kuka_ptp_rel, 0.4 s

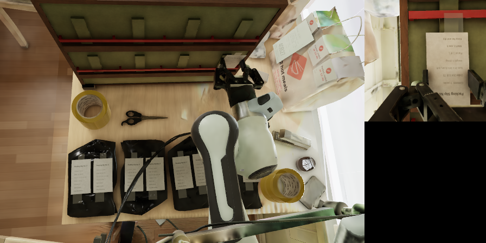R joints 27 96 74 -71 -19 178 -71, 865 -291 234, 94 20 -29, -20 98 1, 56. Camera 469 -108 899, 28 -9 -96, 14 -98 13

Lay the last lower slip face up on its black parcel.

PTP_REL {A1 0.17, A2 -0.21, A3 -0.23, A4 0.22, A5 0.44, A6 -0.31, A7 -0.11}
GRIP(43.3)
